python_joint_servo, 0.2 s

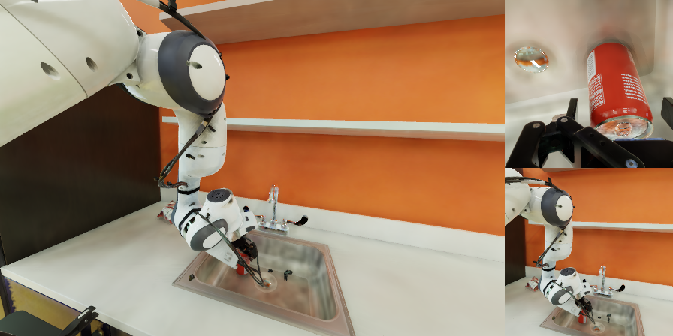R joints -24 47 11 -128 15 203 -20, 588 -155 -41, 46 -10 -88, 26 97 2, 86. Camera 18 -328 420, 95 26 -16, 27 -96 5
arm.servo_j([-0.413, 0.813, 0.199, -2.233, 0.254, 3.549, -0.346])
arm.gripper.move(0.086)

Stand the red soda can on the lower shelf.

arm.servo_j([-0.396, 0.841, 0.186, -2.222, 0.255, 3.602, -0.349])
